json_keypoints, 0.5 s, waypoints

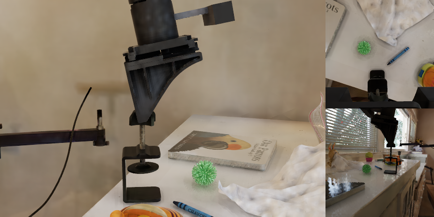R 388 94 130, 20 -1 -98, 6 -100 3, 35. Camera 421 -465 253, 0 98 -21, 100 0 0
{"arm": {"points": [363.6, 96.1, 247.1, 386.4, 121.8, 128.9, 389.8, 67.0, 130.4]}}

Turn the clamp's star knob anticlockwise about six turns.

{"arm": {"points": [376.3, 74.6, 246.6, 369.1, 111.8, 129.4, 414.8, 80.4, 129.8]}}
